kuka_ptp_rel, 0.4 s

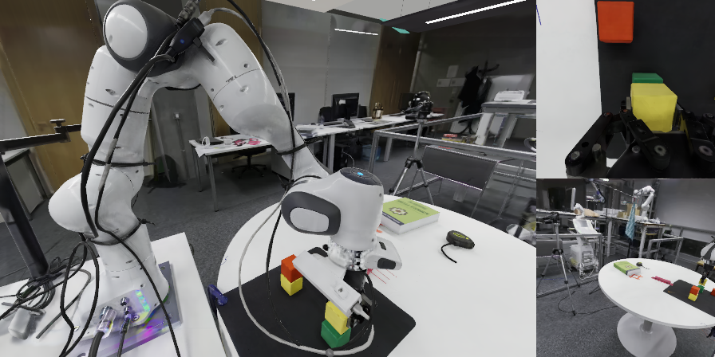R joints -17 22 -22 -129 15 148 -55, 416 -345 96, -1 0 -100, -7 100 0, 50. Camera 113 -578 575, 43 82 -37, 88 -48 -3

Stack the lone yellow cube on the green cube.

PTP_REL {A1 -0.42, A2 1.34, A3 0.83, A4 -0.13, A5 0.98, A6 1.48, A7 -0.51}
GRIP(10.8)
